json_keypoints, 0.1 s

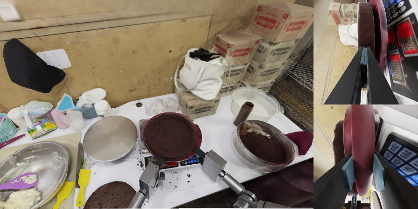R 464 -196 111, 78 62 -8, -5 -6 -100, 25. L 396 -11 148, 87 -48 -10, -9 4 -100, 0. Base. Camera 73 3 837, 72 0 -70, 0 -100 -1
{"right": {"points": [370.4, -270.4, 120.6, 465.5, -194.9, 133.8, 463.1, -197.7, 88.5]}, "left": {"points": [291.0, 46.5, 159.5, 395.0, -10.1, 138.0, 396.8, -11.0, 157.9]}, "base": [0.0, 0.0, 0.000]}

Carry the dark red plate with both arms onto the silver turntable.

{"right": {"points": [370.2, -270.5, 120.7, 465.1, -195.5, 128.2, 463.3, -197.5, 94.1]}, "left": {"points": [295.2, 45.2, 159.3, 399.3, -11.4, 137.9, 401.0, -12.2, 157.8]}}
